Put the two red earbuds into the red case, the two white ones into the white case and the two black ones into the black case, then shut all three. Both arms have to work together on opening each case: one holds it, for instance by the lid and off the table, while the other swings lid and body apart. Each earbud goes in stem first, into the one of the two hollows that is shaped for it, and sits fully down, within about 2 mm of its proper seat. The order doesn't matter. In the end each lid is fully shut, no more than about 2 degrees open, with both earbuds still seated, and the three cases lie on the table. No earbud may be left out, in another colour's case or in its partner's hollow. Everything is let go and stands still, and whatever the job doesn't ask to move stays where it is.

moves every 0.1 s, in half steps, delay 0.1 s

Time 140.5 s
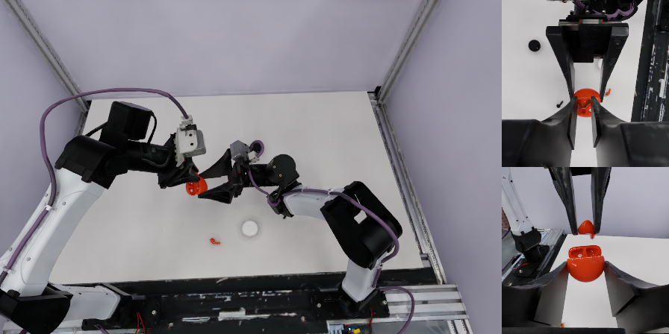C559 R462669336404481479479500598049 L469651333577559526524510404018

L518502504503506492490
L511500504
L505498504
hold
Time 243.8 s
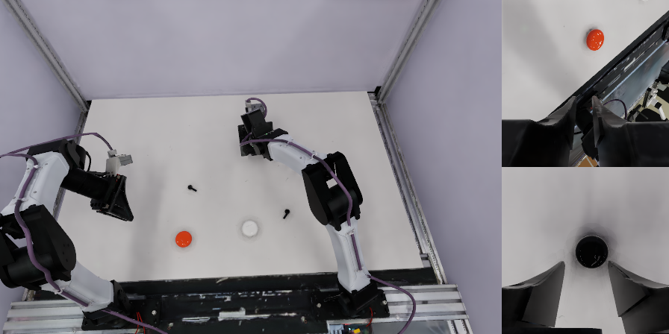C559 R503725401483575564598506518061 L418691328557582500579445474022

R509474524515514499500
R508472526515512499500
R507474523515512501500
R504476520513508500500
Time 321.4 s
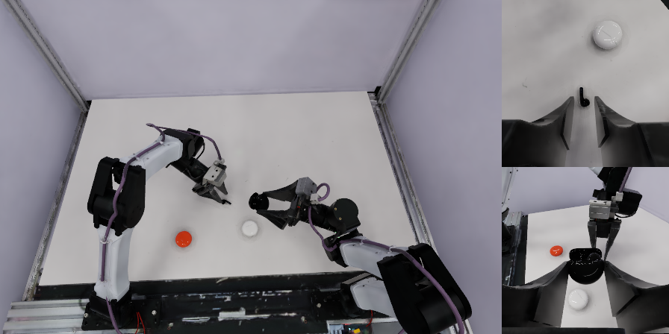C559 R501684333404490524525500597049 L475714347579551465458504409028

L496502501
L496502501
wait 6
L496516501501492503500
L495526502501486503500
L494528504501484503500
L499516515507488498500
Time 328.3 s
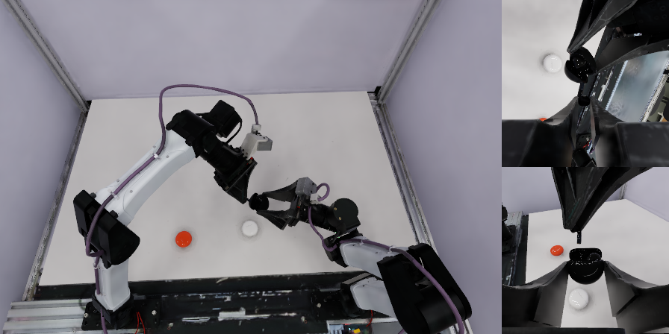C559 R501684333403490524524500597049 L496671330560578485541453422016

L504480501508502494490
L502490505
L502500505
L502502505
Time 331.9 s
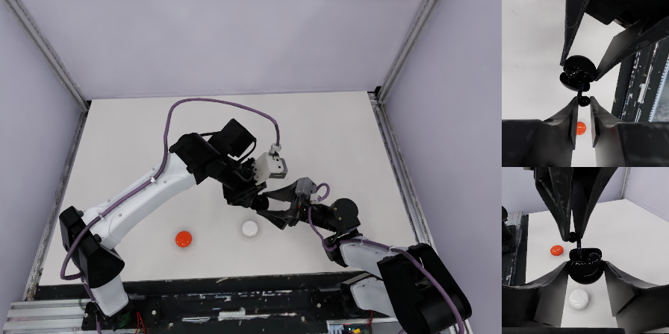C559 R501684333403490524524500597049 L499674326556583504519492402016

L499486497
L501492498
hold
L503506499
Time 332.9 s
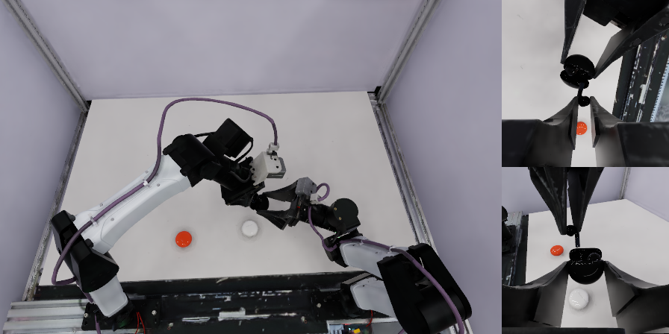C559 R501684333403490524524500597049 L498672326558581506519494402016

L502504501499498497490
L504506501499496496490
L508508501499496496490
L511502499502496494490
L513494498502496494490
L514496496502496494490
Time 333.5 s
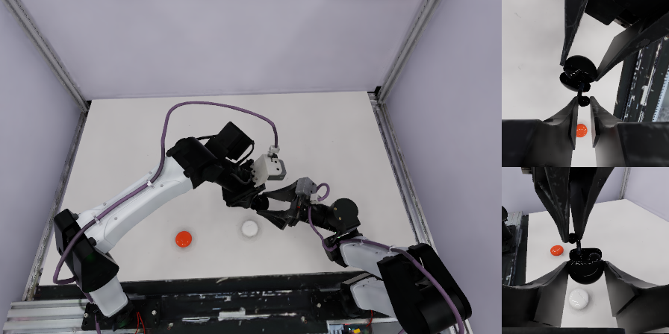C559 R501684333403490524524500597049 L499675326558581506519494402016

L512494496
L511496498
L511496498
L511498498
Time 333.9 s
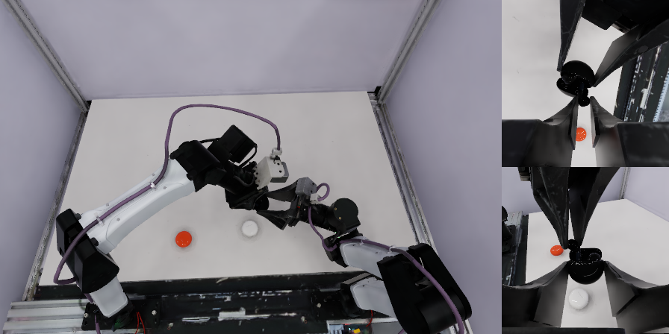C559 R501684333403490524524500597049 L501676326559581506519494402016

L508498496
L503496499
L500494500
L500492500
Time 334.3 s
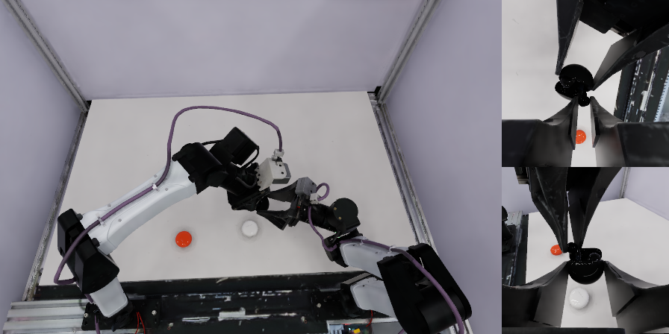C559 R501684333403490524524501597049 L502677325559580507519494402016

L500492500
L500492500
L500494500
L500494500
L500494500
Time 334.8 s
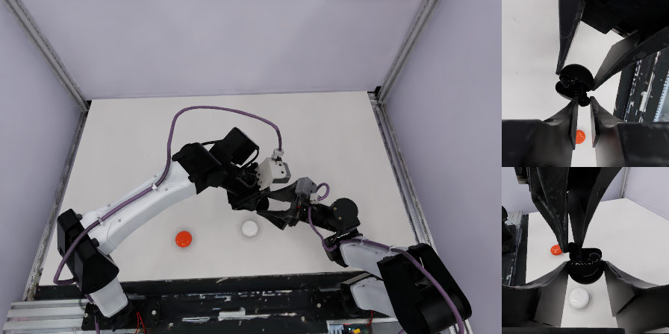C559 R501684333403490524524501597049 L502677325559580507520494402016

L501494498
L500494500
L500496500
hold
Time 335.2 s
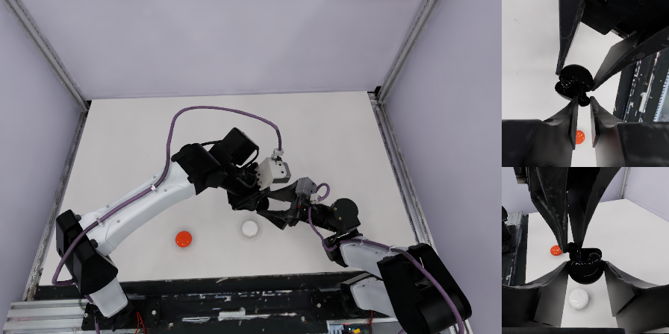C559 R501684333403490524524500597049 L502676325559580508521494402016

hold
L503494503
L509490505
L512486508
L518484510
L518490510
R500506500 L522498510
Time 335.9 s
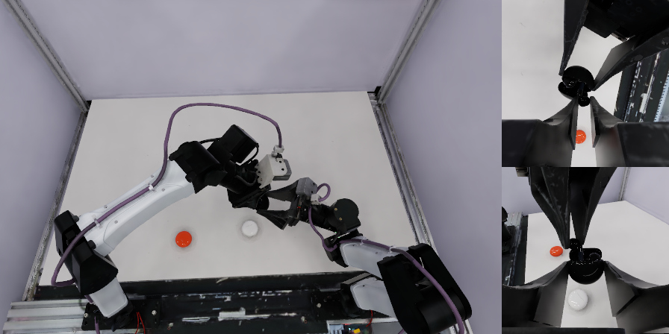C559 R501683333404489524524499597049 L503673326561579510521496402016

R500504500 L516512503495504507490
R500506500 L509522499495504509490
R500504500 L508526496500510506490
R500504500 L507528498507514505490
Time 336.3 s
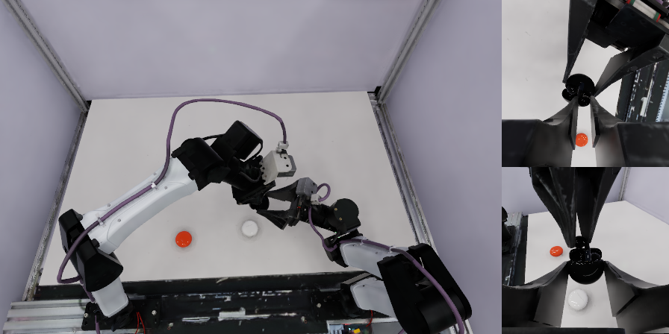C559 R501683333404489524524499597049 L505671327562578510520497402016

R500504500 L507532498507514505490
R500504500 L507534498508512503490
L504530499506508502490
L500524500506506500490
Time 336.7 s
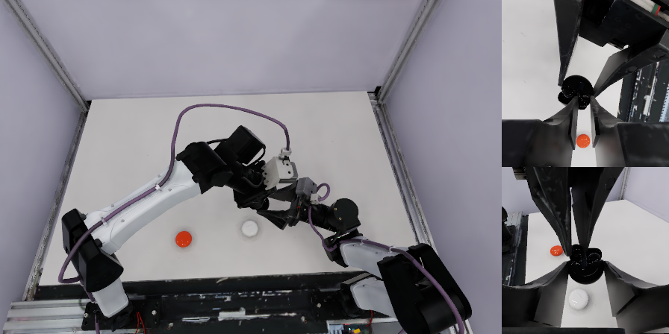C559 R501684333404490524524500597049 L506675326561579509516498401016

L495516502506504500490
L490514503
R500496500 L492512504
R500496500 L492514504
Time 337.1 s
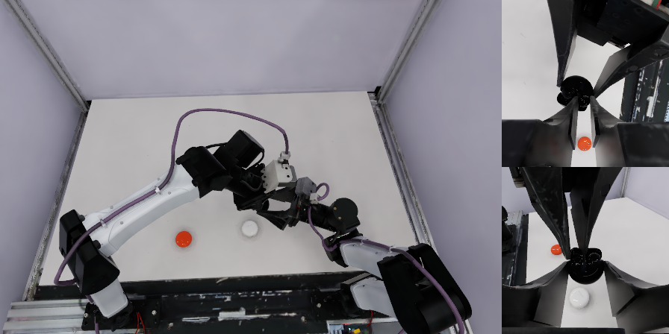C559 R501685333403491524524501597049 L506676325562578510515500401016

R500496500 L492514504
R500496500 L492514504
R500496500 L493514502
R500496500 L493512502
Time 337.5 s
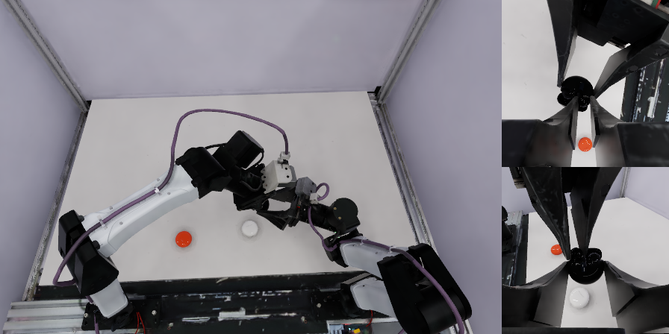C559 R501685333403491524524501597049 L506676325562578510515501401016

R500496500 L493512502
R500496500 L493512502
R500494500 L493512502
R500494500 L494510500
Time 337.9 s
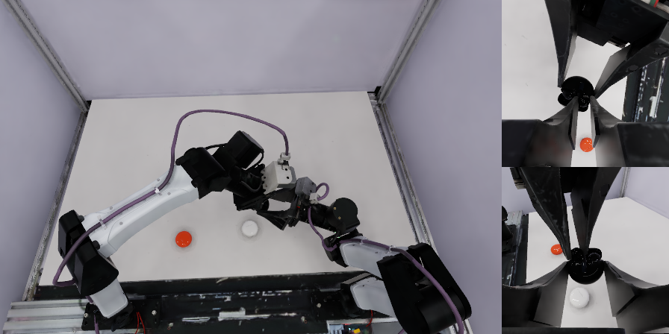C559 R501685333403491524524501597049 L505677325562578510513502401016

R500494500 L494510498
R500494500 L494508498
R500494500 L494508498
R500494500 L494508498
R500494500 L496508499
R500494500 L497508497
R500494500 L497508497
R500494500 L497508497
R500494500 L496508499
R500494500 L497506497
R500494500 L497506497
R500494500 L497506497
R500494500 L497506497
R500494500 L497506497
R500494500 L497506497
R500494500 L498496499492496504490
R500494500 L502488501486494504490
R500494500 L497480503483490505490
L490478505481484506490
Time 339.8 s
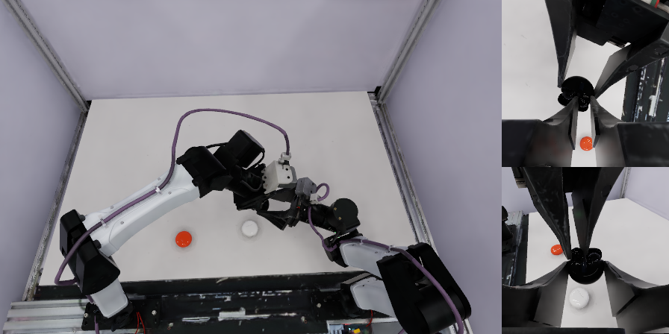C559 R501684333403490524524500597049 L506676325561579509514500401016

L478476507484486503490
R499504502 L469470510487490500490
R499508504 L464474511492492499490
R501510504494502498490 L463480508496492501490
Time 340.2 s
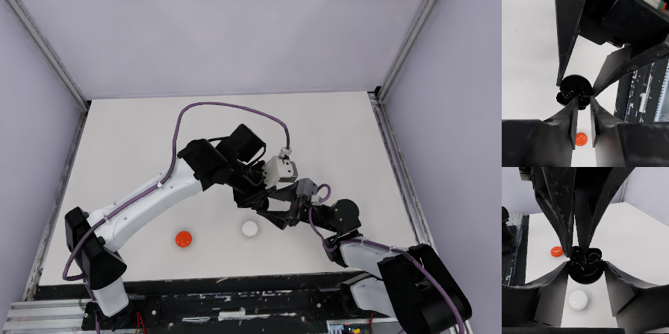C559 R501683332403489523523498597049 L505674325560580505516494402016

R501510504494502498490 L463484508499494502490
R500510506494502498490 L459486507501492503490
R501510504494502498490 L458486506501492503490
R501508504 L459490507501492503490
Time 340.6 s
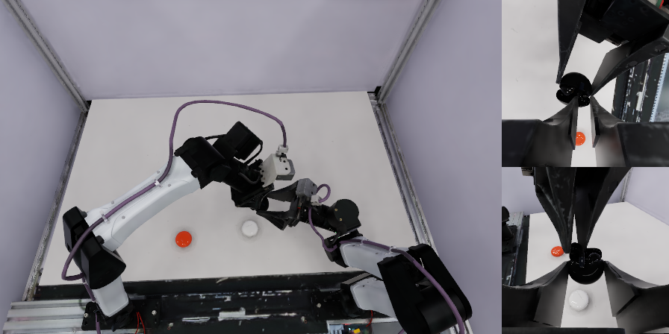C559 R501683332403489523523498597049 L504673325561579503516491402016

R502506507 L463494510503492503490
R502506507 L468496514503494503490
R502504507 L469496515505494504490
R501502504 L469494515502494505490
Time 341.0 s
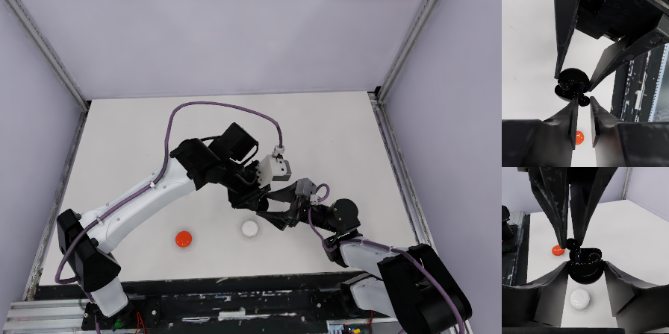C559 R501684332403490523523500597049 L503673324562579503516490402016

R501502504 L470494513504494506490
L472492514504494506490
L472492514504494506490
L474490514505494504490
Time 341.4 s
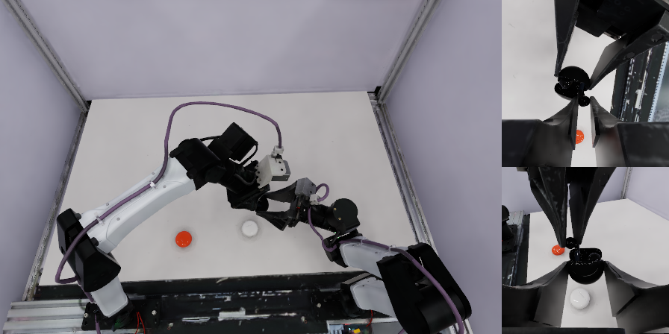C559 R501684332403490524524500597049 L500675324559581503518490402016

L501476515507498492490
L505476510508500490490
L505476510507500492490
L507480509507500492490
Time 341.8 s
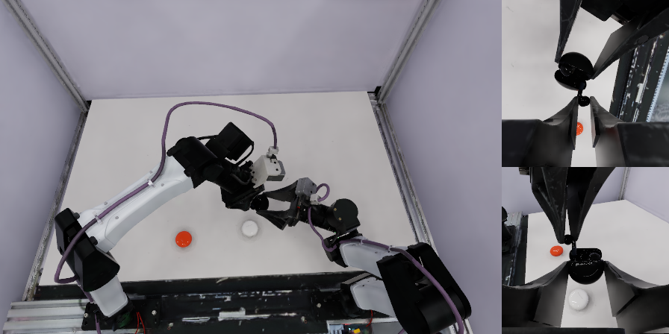C559 R501684333404490524524500597049 L498675325556582504520490403016

L511484506505500493490
L513486505505500493490
L511486504505500493490
L511488504505500493490
L511488504505500493490
L511490504503502492490
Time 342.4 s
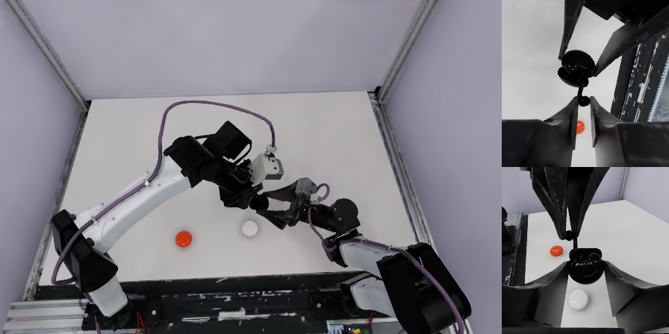C559 R501684333404490524524499597049 L497674326557582505521492403016

R499502497 L512492502502502494490
L510496501
L509498499
L507498498
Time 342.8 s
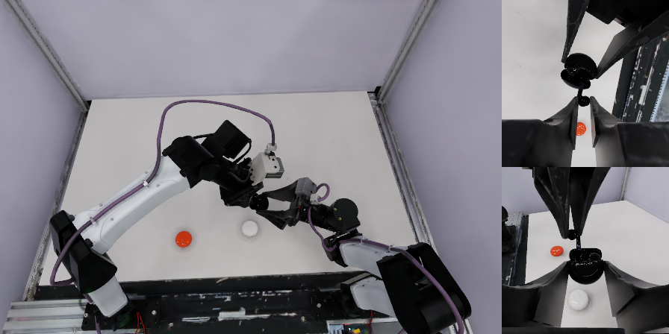C559 R501684333403490524524499597049 L498673326558581507521493402016

L505498498
L503498497
L504498495
L503498497
L503498497
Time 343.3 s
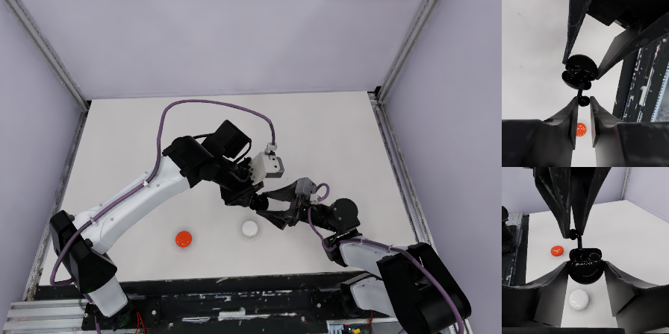C559 R501684333403490523524500597049 L498673327558581507521493402016

L503500497
hold
hold
hold
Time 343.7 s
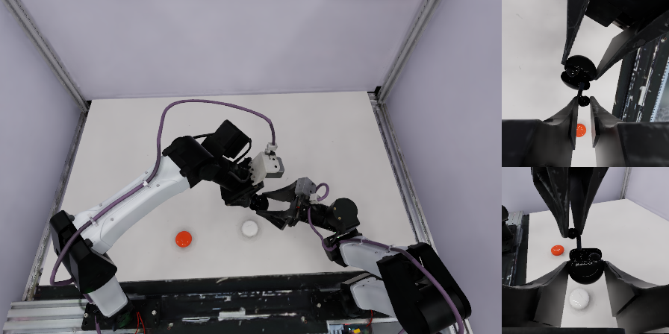C559 R501684333403490524524500597049 L498673326559581506520493402016

L508500496
L511502491502500501490
L511502491
L511510491
L513514494
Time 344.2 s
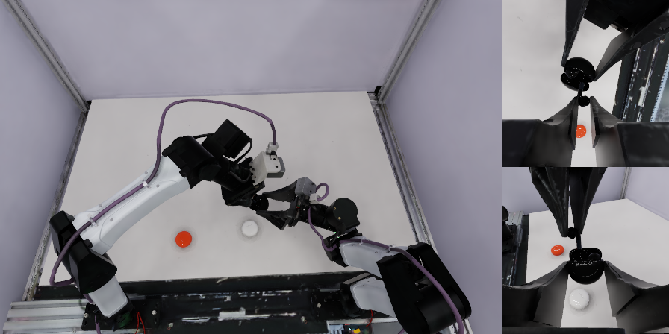C559 R501684333403490524524500597049 L499672326560580506519493402016

L511516498
L511520498
L510526497501496504490
L510532497500496506490
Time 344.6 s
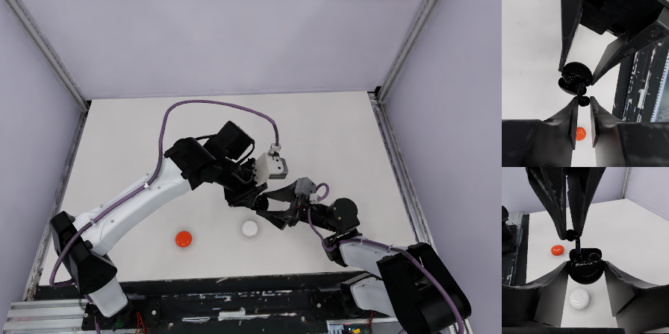C559 R501684333403490524524500597049 L501672325561579507519494402016

L505532498500496506490
L500534500499496508490
L496534501499494510490
L494532500499494510490
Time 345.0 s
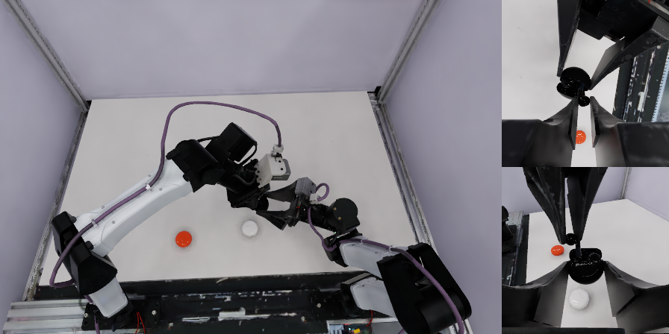C559 R501684333403490524524500597049 L502672325562578507518494402016

L494532500499494510490
L494532500499496510490
L494528500497496508490
L497518501
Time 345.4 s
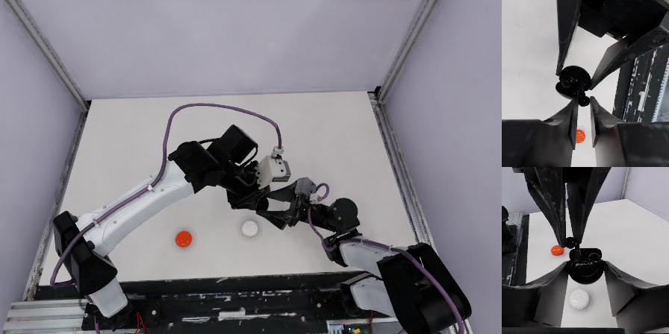C559 R501684333403490524524500597049 L502674325560579507519494402016

L499512502
L500508500
L500506500
L500504500
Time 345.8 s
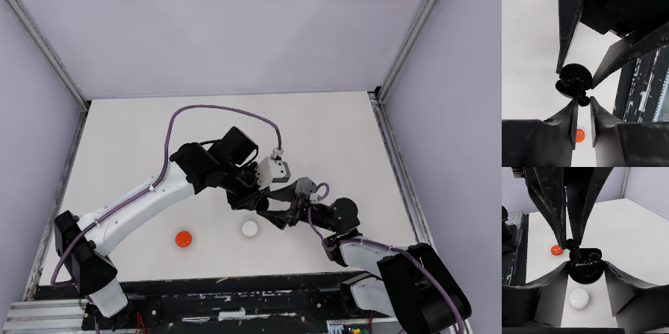C559 R501684333403490524524501597049 L502675325559580508521495402016

L501502498
L501500498
hold
hold
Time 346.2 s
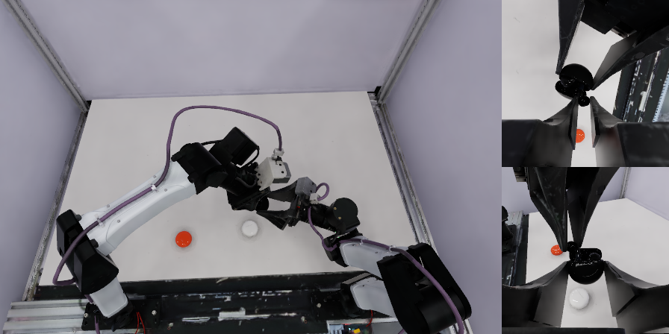C559 R501684333403490524524500597049 L502676325558581508521494402016

L501496498
hold
L501496498
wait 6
L504496501
L509496505503502499490
L513494506
L514492509505504498490
L516492510507504498490
L518490510508506496490
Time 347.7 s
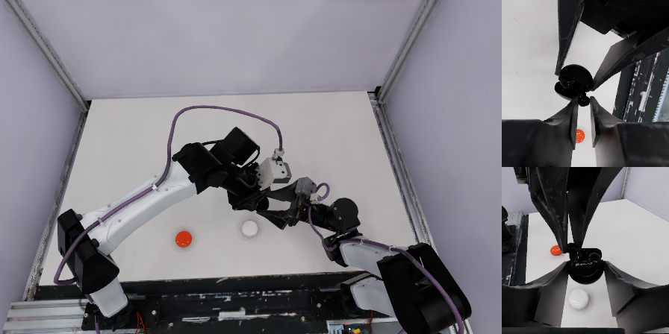C559 R501684333403490524524500597049 L502676325558581507521494402016

L518492510510508497490
L519492511512508496490
L520494509514510496490
L522498510517512495490
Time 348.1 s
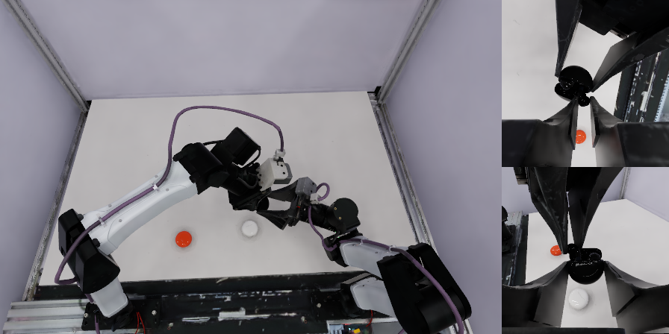C559 R501684333403490524524500597049 L502676325559581507519495402016

L521500505515510494490
L518506504512508496490
L515508501510506497490
R499498497 L513506498508506496490
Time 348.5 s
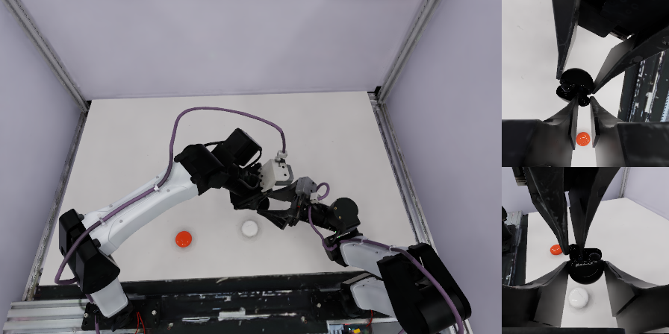C559 R502685333403491525525501597049 L503677326560580508516498401016

R499494497 L513504498508506496490
R499494497 L513502498507506498490
R499494497 L513502498507504498490
R499494497 L513502498507504498490
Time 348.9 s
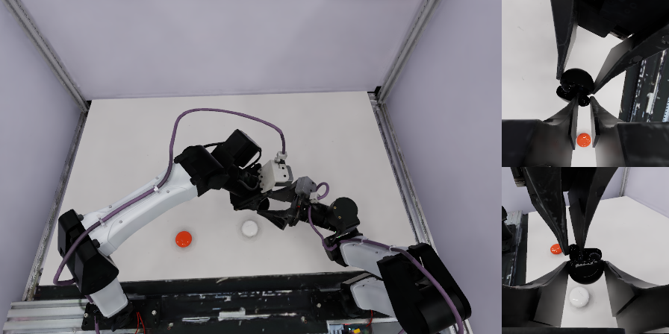C559 R502685333403491525525502597049 L503677326560579509516499401016

R499494497 L513502498507504498490
R499494497 L511502498505504498490
R499494497 L511502498505504498490
R499494497 L511502498503504497490
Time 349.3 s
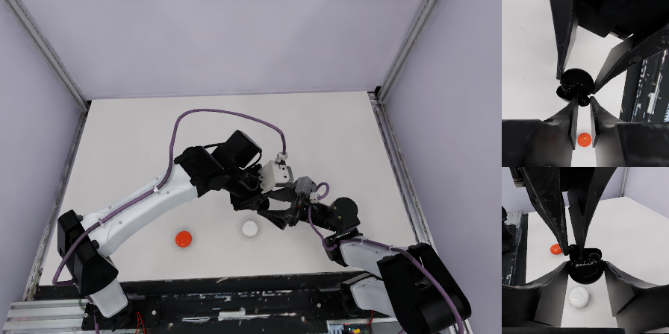C559 R502685333403491525525501597049 L503677325560580510516500401016

R499496497 L511504498
L511504498
L511506498
L511506498
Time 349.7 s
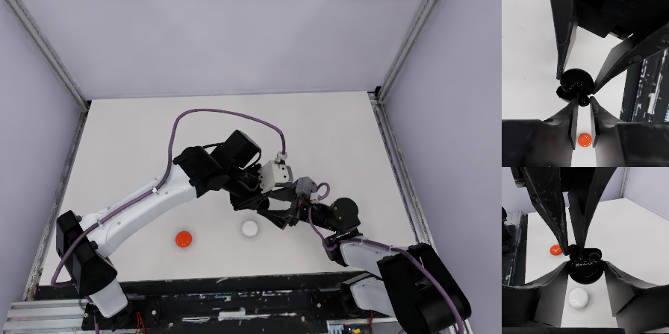C559 R502684333404490525525500597049 L503677325560579510516500401016

L511508498
L513508498
L508502503
L502498507498500499490
L501494509494494500490
L498490512487490502490
R503512503493502495490 L497490516488488504490
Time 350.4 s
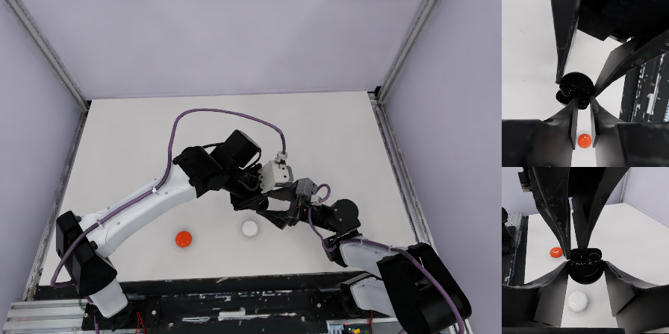C559 R501682333404488523524497597049 L504676325561578509515499401016

R503520503489502494490 L493494519488486504490
R503520503489502494490 L495496513492492504490
R503520503489502494490 L499496510497494501490
R503518503491500495490 L501498511502500501490
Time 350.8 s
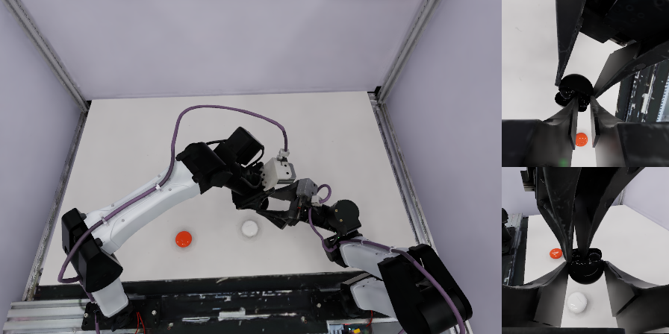C559 R501682332404488523524497597049 L504676325560580507517496402016

R502516505491500495490 L503498510507502498490
R501514504492500497490 L503500510510506497490
R501512503494500498490 L503504510514508496490
R499508502 L504504508512506496490
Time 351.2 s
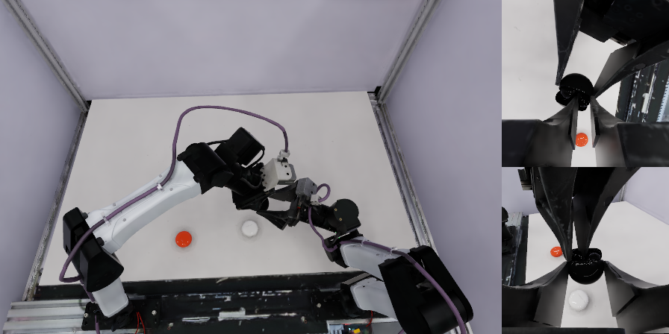C559 R501683332403490524524499597049 L505677325560580507516496401016

L502500505512504496490
R499494502 L501494503510502497490
R500490500506500502490 L500490500510502497490
R500488500506500502490 L500488500508502496490
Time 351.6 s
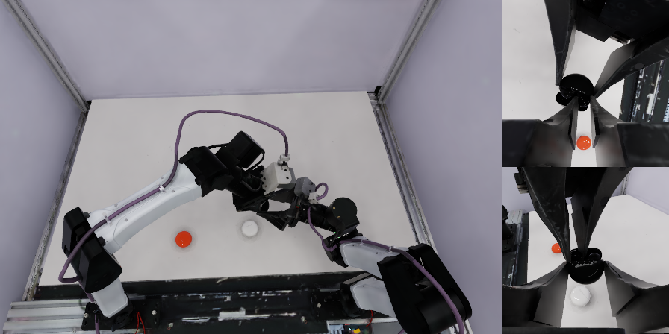C559 R501686333403492524524503597049 L505679325560580507515498401016

R499486502508500503490 L500486500508502496490
R499486502508500503490 L500486500507502498490
R499488502506502502490 L502486501507500498490
R499488502506502502490 L500488500507500498490
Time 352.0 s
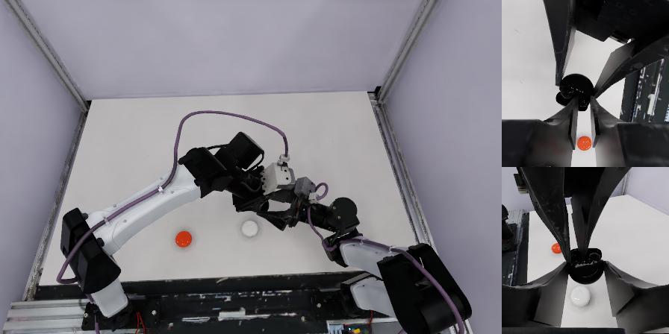C559 R501686333403492524524502597049 L505679325560579507514498401016

R499490502 L500488500505500498490
R499490502 L499490502
R499492502 L500492500
L500496500
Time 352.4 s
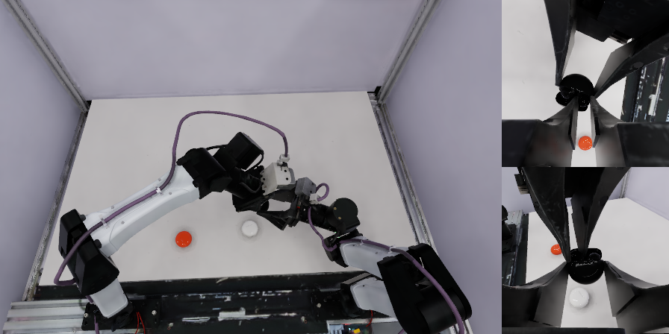C559 R501684333403491524524500597049 L505678325561579509514500401016

hold
hold
R499504502
R499504502
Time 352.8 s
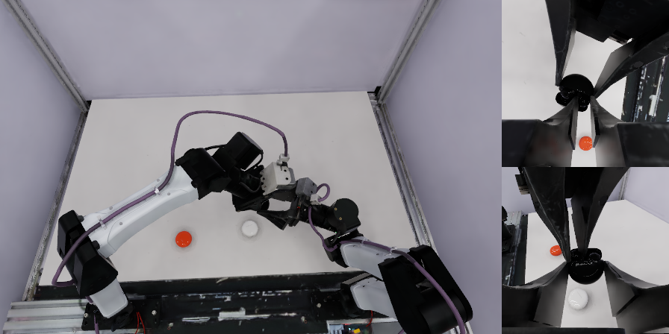C559 R501684333403490524524499597049 L505677325561578509514501401016

R500504500
R500504500
R500504500
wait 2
L500500500500500500514
L500500500500500500508
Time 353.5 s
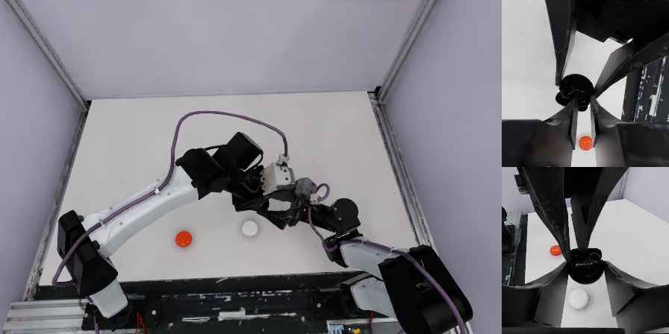C559 R501684333404490524525499597049 L505678325561578510514501401016

L500500500500500500507
hold
hold
hold
